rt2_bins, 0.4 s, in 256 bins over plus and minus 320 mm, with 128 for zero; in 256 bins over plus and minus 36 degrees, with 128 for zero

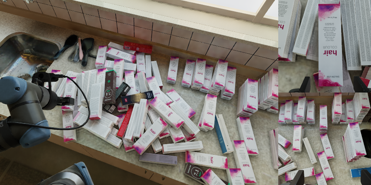R 376 -370 424, 47 -1 -88, 0 -100 1, 88. L 372 429 96, 35 5 -93, 33 -94 7, 70. Camera 153 11 791, 47 16 -87, 33 -94 1

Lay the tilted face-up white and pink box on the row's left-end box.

0 128 128 128 128 128 128 0 130 128 121 127 128 128 80
